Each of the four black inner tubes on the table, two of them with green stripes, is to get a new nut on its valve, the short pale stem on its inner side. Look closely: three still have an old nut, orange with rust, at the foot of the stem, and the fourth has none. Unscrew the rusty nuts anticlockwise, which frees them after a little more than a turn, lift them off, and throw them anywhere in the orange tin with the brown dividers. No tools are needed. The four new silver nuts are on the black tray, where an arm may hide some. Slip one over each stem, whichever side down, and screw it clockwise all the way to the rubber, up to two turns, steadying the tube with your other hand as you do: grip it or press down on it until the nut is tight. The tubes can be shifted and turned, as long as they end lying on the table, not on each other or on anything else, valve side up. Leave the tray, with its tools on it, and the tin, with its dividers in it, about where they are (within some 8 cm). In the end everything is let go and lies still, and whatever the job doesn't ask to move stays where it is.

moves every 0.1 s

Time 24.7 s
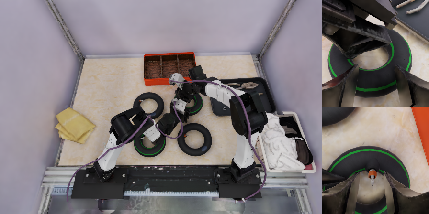C561 R518728391441574532540493591038 L526730375557508582582499443056

R501510504449559524500 L475571486483499523500
R506518500444561525500 L474571487483499523500
R504518497442562527500 L475571487483499523500
R500514497443562528500 L474571487483499523500
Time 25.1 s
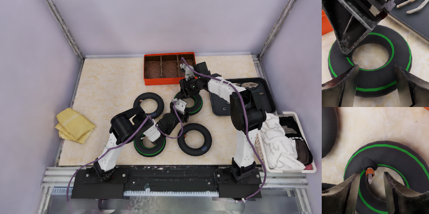C561 R521731392443576532576533557038 L526730375557508582582499443056

R497510499445562528500 L474571487483499523500
R496509499451555526500 L474571487483499523500
R497510499456549523500 L474571487483499523500
R497513498467533516500 L475571486483499523500
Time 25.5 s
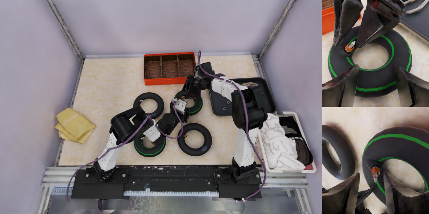C561 R521730392443576532576563487038 L526730375557508582582499443056

R497514497477520511500 L475571486483499523500
R497513499486511507500 L475571487483499523500
R499514498490506504500 L474571487483499523500
R500516498492504503500 L474571487483499523500
